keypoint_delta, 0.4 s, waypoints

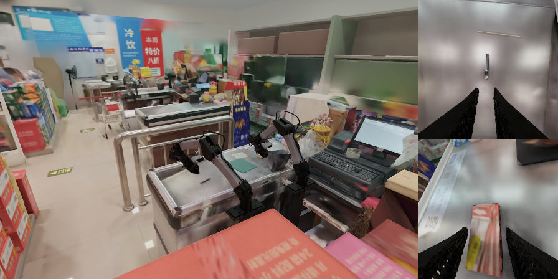R 455 796 1649, 45 69 57, 57 27 -78, 66. L -84 762 1299, 50 81 30, 54 -2 -84, 27. Camera 836, 0 37 93, 100 0 0

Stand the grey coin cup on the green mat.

R536381487464513500482515503 L500500500503500496498500504
